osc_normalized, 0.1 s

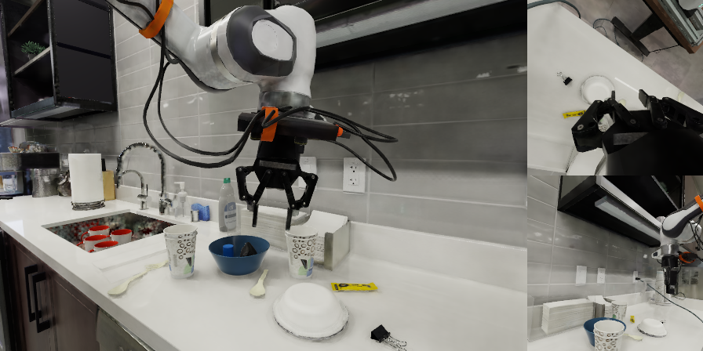R 523 -69 214, -7 7 -99, -62 78 10, 55. Camera 186 -356 342, 74 67 -10, 67 -74 0

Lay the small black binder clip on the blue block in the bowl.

[0.022, -0.032, -0.024, -0.002, 0.000, 0.029, -0.23]
